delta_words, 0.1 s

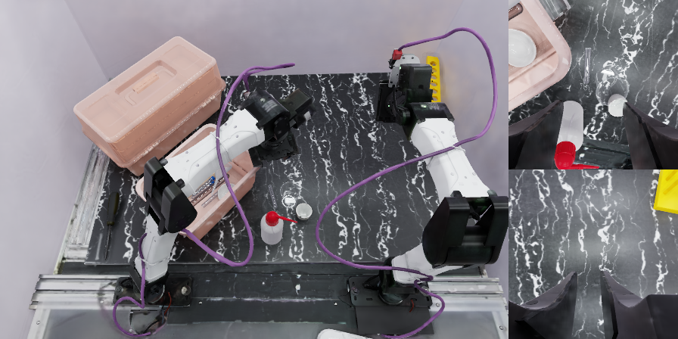R 325 720 597, 5 62 78, 100 -2 -5, 23. L 22 747 471, -7 91 42, 95 -7 30, 62. Camera 941, -3 86 50, 100 3 0

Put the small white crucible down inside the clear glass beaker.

R left 6 up 5 away 5 tipaway 3 ccw 2 tipleft 1 close 1 L right 27 down 21 near 20 tipnear 3 ccw 1 tipleft 1 open 1
